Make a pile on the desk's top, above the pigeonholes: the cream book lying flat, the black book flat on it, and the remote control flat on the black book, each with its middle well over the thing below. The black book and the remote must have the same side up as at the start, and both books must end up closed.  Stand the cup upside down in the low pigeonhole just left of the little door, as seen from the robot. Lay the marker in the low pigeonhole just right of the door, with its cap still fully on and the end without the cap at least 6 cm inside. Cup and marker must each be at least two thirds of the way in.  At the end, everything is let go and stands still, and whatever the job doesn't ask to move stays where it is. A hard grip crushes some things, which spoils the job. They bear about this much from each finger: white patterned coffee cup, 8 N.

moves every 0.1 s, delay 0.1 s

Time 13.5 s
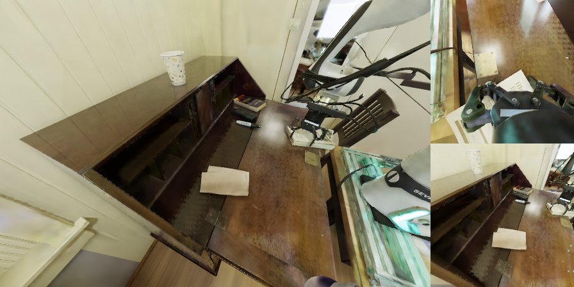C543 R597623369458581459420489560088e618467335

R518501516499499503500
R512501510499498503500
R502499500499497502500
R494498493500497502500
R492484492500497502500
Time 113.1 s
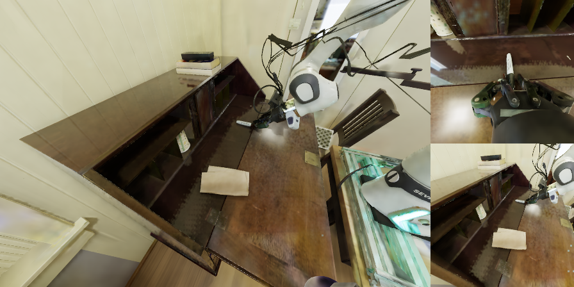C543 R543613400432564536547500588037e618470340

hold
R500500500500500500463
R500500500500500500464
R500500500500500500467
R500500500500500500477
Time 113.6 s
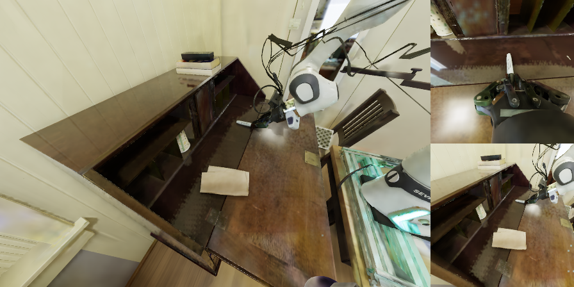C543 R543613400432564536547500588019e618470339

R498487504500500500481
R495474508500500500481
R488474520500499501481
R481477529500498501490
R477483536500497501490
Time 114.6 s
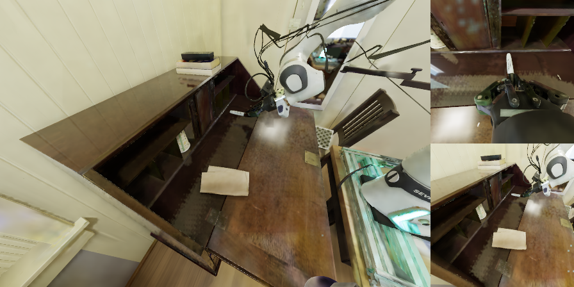C543 R533605417429561536544498590019e617474344

R475506532498497501490
R472505532498497501490e488524521
R469504533498498501490e486524520
R463504532
R459506530
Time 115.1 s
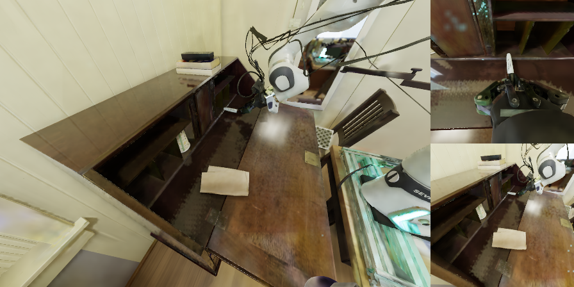C543 R523606429427559534541499591019e613483352

R467506523
R465507523
R463507523
R469505521
R466505521
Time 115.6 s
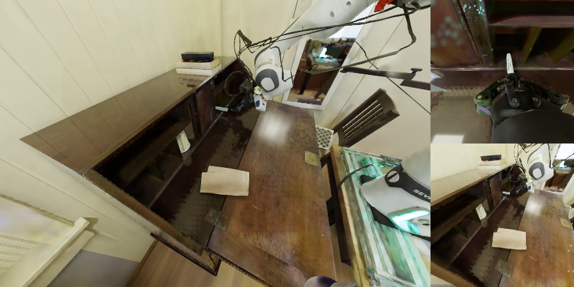C543 R510608435427560533541500591019e607491357

R468504521
R469503521
R476502518
R479502516
R483501514
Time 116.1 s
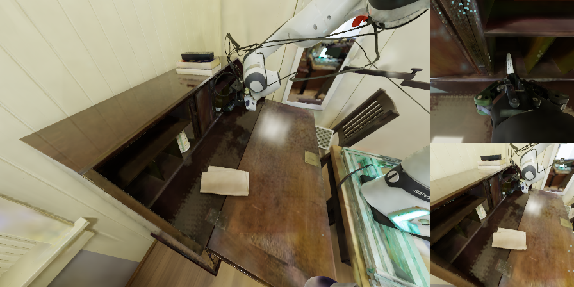C543 R501610439427560532540500592019e602498359

R484500514
R486499512
R487498511
R490498509
R491499508498501499490
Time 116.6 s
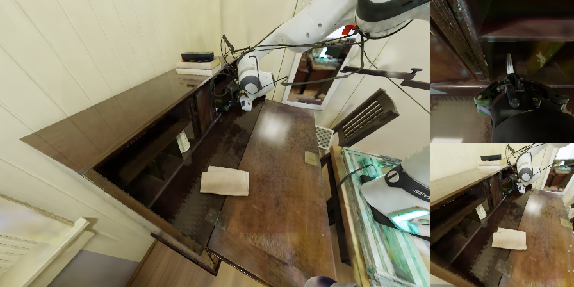C543 R496611442427560532540500592019e598502360

R492500508498501498490e492507499
R491501508498501497490e490508498
R492501507498501498490
R495500506
R498500506
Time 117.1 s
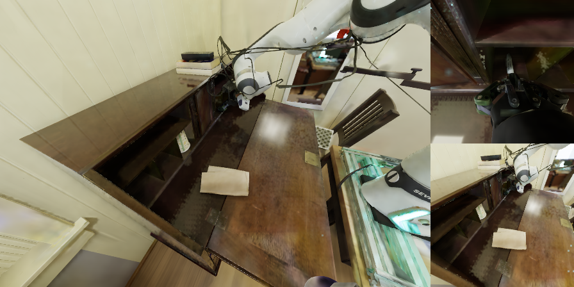C543 R494612443428562531540500592019e596504359

R500500506
R501500506
R501500505
R501500504
R501500503
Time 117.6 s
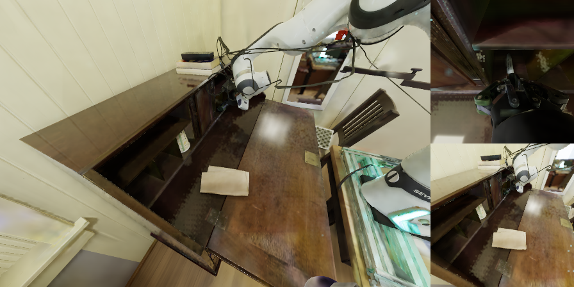C543 R493612444428562531541501591019e596505359

hold
hold
hold
hold
hold
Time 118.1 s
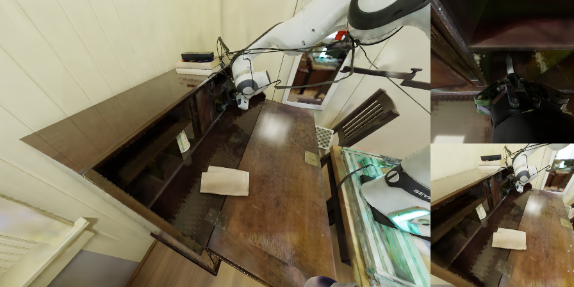C543 R494612444429563532541501591019e596505359

R500500500500500500525
R500500500500500500525
R510492495500500500525
R518482491500499500516
R533468483500499500506
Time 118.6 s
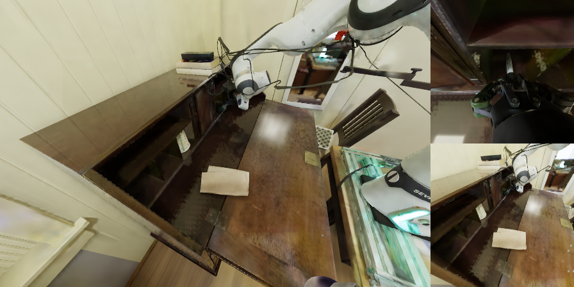C543 R494612445429563532542500591044e597503359

R547454475
R556443467
R544452467
R545451461500497502500
R541458460500497502500
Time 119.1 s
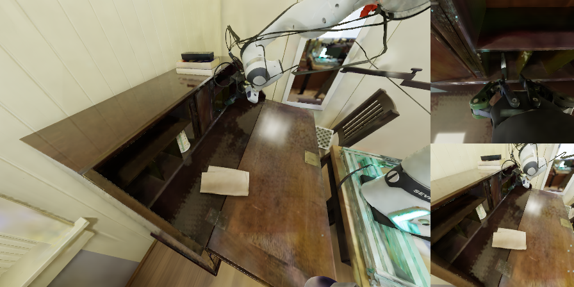C543 R508599442431564534544500590044e605490355

R540461460500496502500
R530469467500497501500
R520478473500497502500
R510486477499497502500
R505492480499498502500
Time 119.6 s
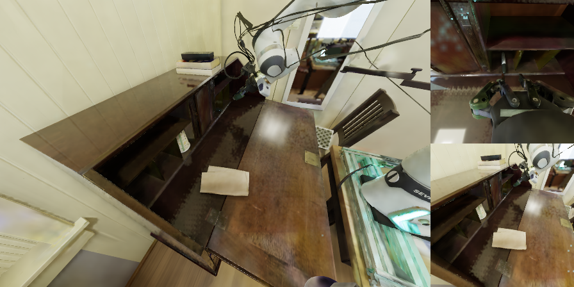C543 R517591436431564533542499591044e611479348

R503493483499498502500
R503493486499498503500
R503492489
R503493493
R502496496
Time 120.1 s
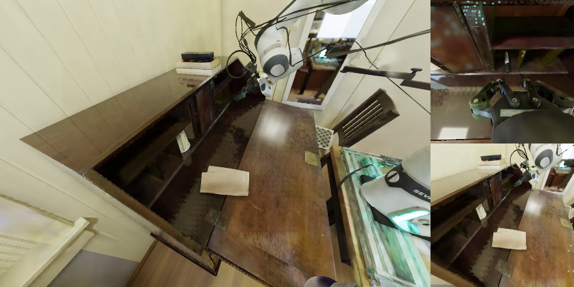C543 R518589432429563531541501591044e612477346

R500498498
hold
R499502501
R499502502
R499502503
